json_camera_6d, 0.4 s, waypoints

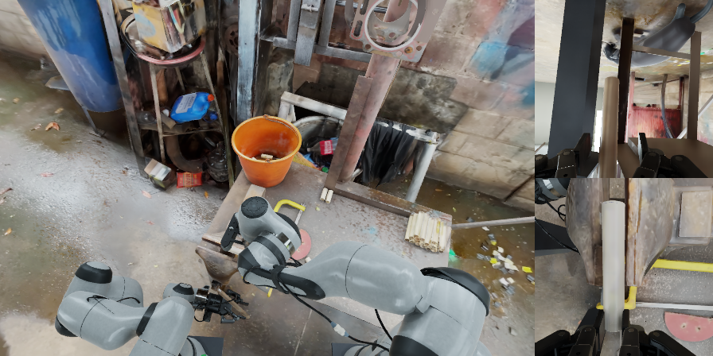R -39 270 1081, -2 56 83, 34 -77 53, 21. L -97 584 1388, 95 28 10, 16 -77 62, 55. Camera 1262, 2 -57 -82
{"right": {"position": [-0.039, 0.270, 1.081], "rotation": [-0.940, -0.293, 0.174, 0.340, -0.774, 0.534], "gripper": 0.021}, "left": {"position": [-0.097, 0.584, 1.388], "rotation": [-0.253, 0.578, 0.776, 0.160, -0.766, 0.623], "gripper": 0.055}}

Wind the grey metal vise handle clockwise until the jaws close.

{"right": {"position": [-0.037, 0.272, 1.081], "rotation": [-0.940, -0.292, 0.176, 0.340, -0.773, 0.535], "gripper": 0.000}, "left": {"position": [-0.098, 0.583, 1.388], "rotation": [-0.252, 0.578, 0.777, 0.156, -0.768, 0.622], "gripper": 0.050}}
